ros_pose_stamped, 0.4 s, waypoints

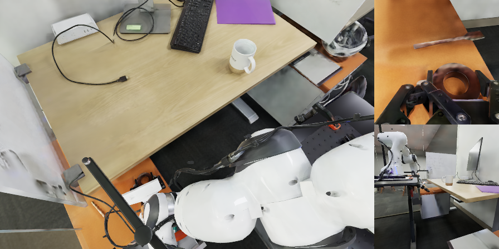R 415 486 -210, 81 -13 -57, -15 -99 0, 66. Camera 163 445 676, 37 -26 -89, -56 -83 1
pose: {position: {x: 0.4151, y: 0.4864, z: -0.2102}, orientation: {x: 0.884, y: -0.067, z: 0.462, w: 0.036}}
gripper: {position: 0.0658}

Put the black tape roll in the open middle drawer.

pose: {position: {x: 0.4111, y: 0.4765, z: -0.1933}, orientation: {x: 0.886, y: -0.073, z: 0.456, w: 0.043}}
gripper: {position: 0.0253}
